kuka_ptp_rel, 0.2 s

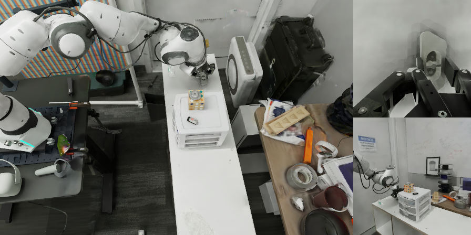R joints 36 69 -24 -66 36 146 94, 774 281 320, 28 13 -95, 96 -5 27, 35. Camera 593 -421 1263, 3 45 -89, 100 -6 0

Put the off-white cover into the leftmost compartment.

PTP_REL {A1 0.11, A2 0.01, A3 -0.08, A4 -0.07, A5 0.06, A6 0.09, A7 0.01}
GRIP(0.0)
